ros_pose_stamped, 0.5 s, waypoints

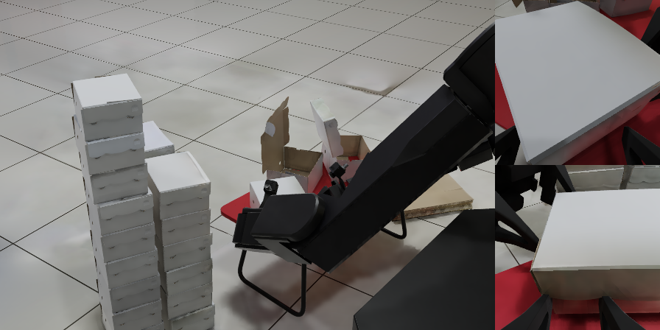R 440 38 40, 54 79 -30, 82 -57 0, 35. L 477 129 47, 37 -82 -43, -91 -40 -2, 77. Camera -272 1057 871, 58 -65 -49, -75 -66 -1
right_pose: {position: {x: 0.4396, y: 0.0381, z: 0.0397}, orientation: {x: -0.713, y: -0.375, z: -0.525, w: 0.275}}
right_gripper: {position: 0.0353}
left_pose: {position: {x: 0.4775, y: 0.1291, z: 0.0468}, orientation: {x: 0.705, y: -0.466, z: 0.452, w: 0.286}}
left_gripper: {position: 0.0772}

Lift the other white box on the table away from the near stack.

right_pose: {position: {x: 0.4413, y: 0.0427, z: 0.0638}, orientation: {x: -0.709, y: -0.370, z: -0.532, w: 0.280}}
right_gripper: {position: 0.0362}
left_pose: {position: {x: 0.4696, y: 0.1255, z: 0.0436}, orientation: {x: 0.704, y: -0.469, z: 0.446, w: 0.292}}
left_gripper: {position: 0.0758}
